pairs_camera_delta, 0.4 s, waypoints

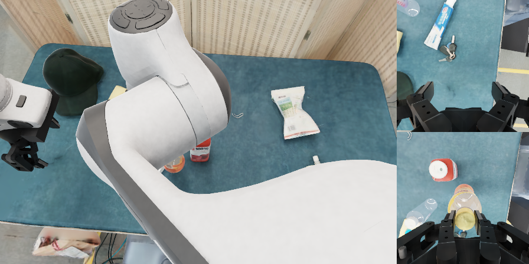R -70 5 572, -2 40 91, -3 91 -41, 28. L -332 28 564, 0 42 91, -6 91 -42, 85. Camera 813, 0 -42 -91

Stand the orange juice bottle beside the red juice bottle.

R: position x=-16 y=-39 z=+80 rotation rx=-0.9 ry=+1.4 rz=+0.7 grip=-28 | L: position x=+0 y=+0 z=+0 rotation rx=+0.1 ry=+0.0 rz=-0.1
